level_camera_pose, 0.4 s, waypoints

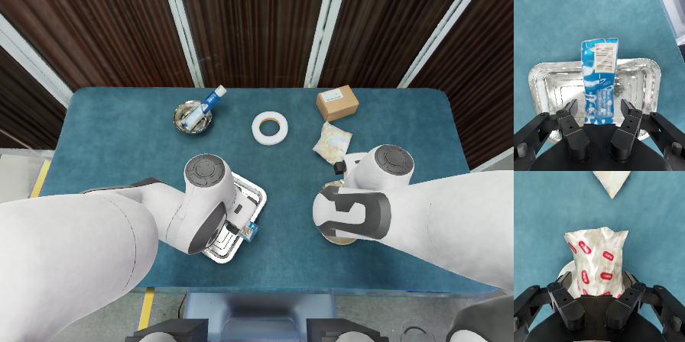R 247 791 217, 0 100 1, 99 0 13, 85. L -92 775 186, 0 100 -1, -55 0 -84, 72. Camera 831, -1 92 38, 100 1 0
R562698304500600501599500513085 L477694296500600499445500416072

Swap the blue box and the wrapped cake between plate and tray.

R562700305500600500599500514085 L476696297500600499446499416072
